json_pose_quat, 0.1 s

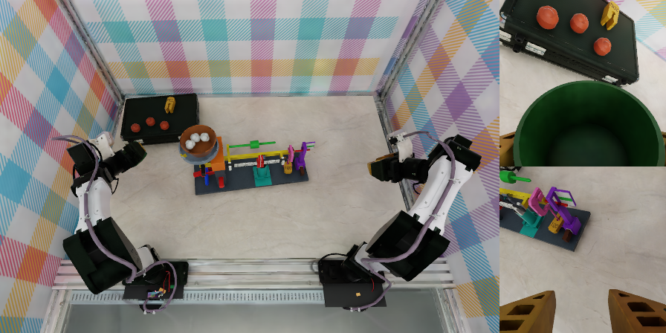R 256 -355 241, 54 54 -64, 51 -82 -25, 36. L 344 393 170, 80 -19 -58, 18 -83 53, 75. Camera -163 1 960, 50 1 -87, -1 -100 -1
{"right": {"position": [0.256, -0.355, 0.241], "rotation": [0.224, -0.884, -0.199, -0.358], "gripper": 0.036}, "left": {"position": [0.344, 0.393, 0.170], "rotation": [0.207, 0.864, 0.204, 0.411], "gripper": 0.075}}

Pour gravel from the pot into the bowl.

{"left": {"position": [0.361, 0.424, 0.147], "rotation": [0.117, 0.844, 0.118, 0.511], "gripper": 0.035}}
